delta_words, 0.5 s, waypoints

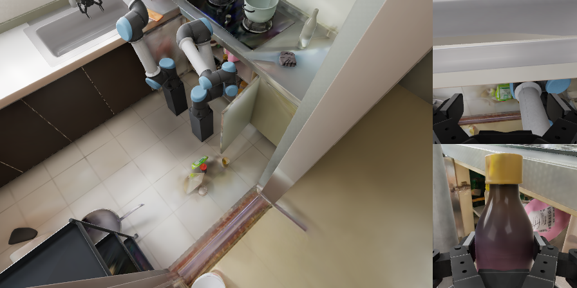R 67 1195 1195, -11 27 96, 99 -2 12, 53. L -780 990 1447, 34 89 -31, 77 -8 63, 85. Camera 1486, 0 89 45, 100 0 0

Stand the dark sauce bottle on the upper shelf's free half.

R left 23 down 77 away 103 tipnear 3 ccw 1 tipright 4 close 40 L right 0
